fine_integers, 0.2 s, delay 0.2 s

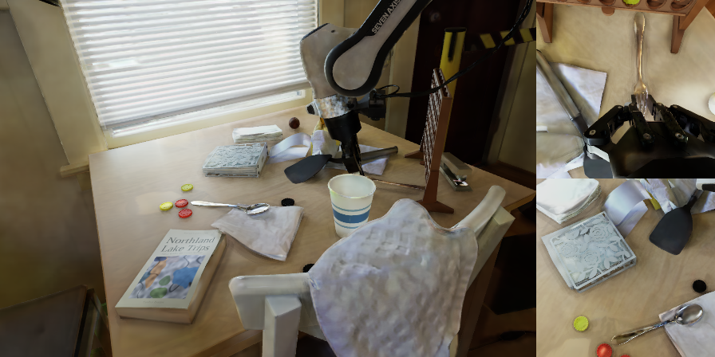R 553 80 34, -26 -16 -95, -50 87 -1, 26. Camera 171 734 439, 64 -60 -48, -71 -70 -8
55274,7995,3361,7292,-27497,1239,2617

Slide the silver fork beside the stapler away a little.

55572,8834,3140,7143,-27413,1198,1
